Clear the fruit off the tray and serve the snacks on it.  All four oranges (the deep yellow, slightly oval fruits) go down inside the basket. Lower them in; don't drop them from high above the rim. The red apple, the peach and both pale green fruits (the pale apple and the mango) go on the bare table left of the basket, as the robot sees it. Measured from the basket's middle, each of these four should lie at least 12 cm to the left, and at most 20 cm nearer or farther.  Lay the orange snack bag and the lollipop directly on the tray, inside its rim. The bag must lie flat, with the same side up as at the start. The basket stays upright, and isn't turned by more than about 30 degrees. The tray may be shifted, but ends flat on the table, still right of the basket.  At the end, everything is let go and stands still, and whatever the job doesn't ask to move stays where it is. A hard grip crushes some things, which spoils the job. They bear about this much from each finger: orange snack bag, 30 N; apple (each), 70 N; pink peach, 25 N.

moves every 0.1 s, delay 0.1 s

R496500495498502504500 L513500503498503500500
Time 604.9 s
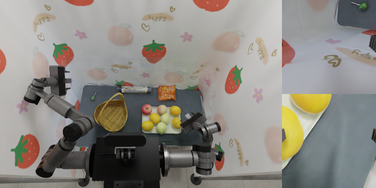C563 R587793350500583556581467548092e613789289 L390724385500583556501556417093e443664296

R492500492497503509500 L527499506497507501500
R487500486495505515500 L542501500492518501500
R483501480493507520500 L552503493487527501500e484486501
R483500482494506519500e494505490 L545504485485532501500e475481506
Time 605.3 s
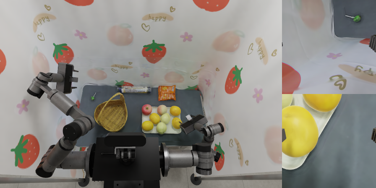C563 R582793344487585550589489543092e610791288 L408725385513589543480545413093e441663298

R484500484494505517500e500503486 L536504478484535500500
R490500489496504511500 L527505473483535500500
R494500494498502506500 L522506470483536501500
R497500498499501503500e507499491 L519506470483535501500
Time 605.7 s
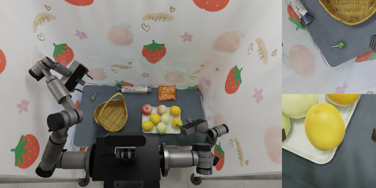C563 R578793339475585546592506538092e609792285 L420726375526596513439527425093e432659303

Re512497491 L518506469483535501500
L515505473485531501500
L513505477487526501500
L508504485491517500500
